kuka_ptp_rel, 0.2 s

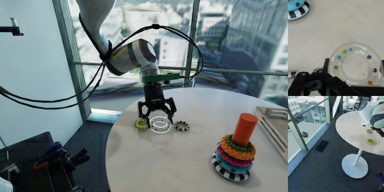R joints 0 33 4 -110 -44 111 -36, 528 -118 55, -29 -65 -70, -93 38 3, 84. Camera 200 -431 426, 55 69 -47, 78 -62 0

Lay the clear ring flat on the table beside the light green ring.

PTP_REL {A1 0.39, A2 1.72, A3 -0.17, A4 0.42, A5 -0.26, A6 0.80, A7 1.07}
GRIP(44.5)
